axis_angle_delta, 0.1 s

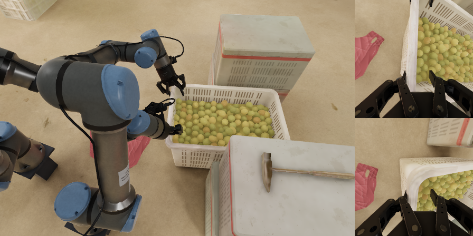R 614 -197 281, -3 -48 -88, 51 -76 39, 57. L 420 -307 284, 51 -10 -86, 52 -76 39, 57. Camera 42 -585 1073, 48 32 -82, 56 -83 0

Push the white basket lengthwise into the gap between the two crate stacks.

right position: 0.4 -0.6 0.4; rotation: -0.63 -0.75 -0.19 0.6; gripper: 5.6
left position: 0.2 -0.4 0.6; rotation: -0.83 -0.56 0.00 0.8; gripper: 5.6
